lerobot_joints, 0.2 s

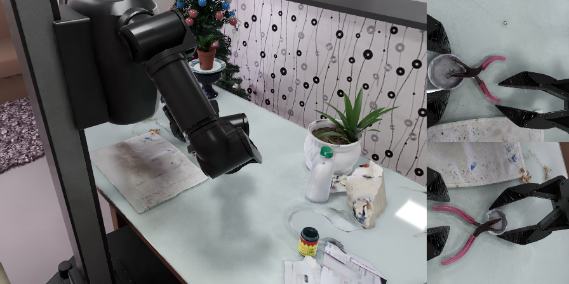R joints -14 -44 57 -115 -20 32 27, 262 26 20, 6 74 -67, 98 -18 -12, 32. L joints 8 47 -24 -108 -2 14 -54, 294 126 11, 5 -70 -71, -100 -8 0, 48. Camera -358 -986 803, 48 70 -53, 82 -57 0
{"right_j1.pos": -14.1, "right_j2.pos": -43.7, "right_j3.pos": 57.3, "right_j4.pos": -114.5, "right_j5.pos": -20.1, "right_j6.pos": 31.8, "right_j7.pos": 27.3, "right_grip.pos": 35, "left_j1.pos": 8.0, "left_j2.pos": 46.5, "left_j3.pos": -23.7, "left_j4.pos": -108.0, "left_j5.pos": -1.5, "left_j6.pos": 13.8, "left_j7.pos": -54.2, "left_grip.pos": 52}

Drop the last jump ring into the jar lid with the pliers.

{"right_j1.pos": -13.3, "right_j2.pos": -43.9, "right_j3.pos": 56.9, "right_j4.pos": -114.7, "right_j5.pos": -20.8, "right_j6.pos": 31.7, "right_j7.pos": 26.7, "right_grip.pos": 33, "left_j1.pos": 8.0, "left_j2.pos": 46.5, "left_j3.pos": -23.7, "left_j4.pos": -108.0, "left_j5.pos": -1.5, "left_j6.pos": 13.8, "left_j7.pos": -54.2, "left_grip.pos": 43}
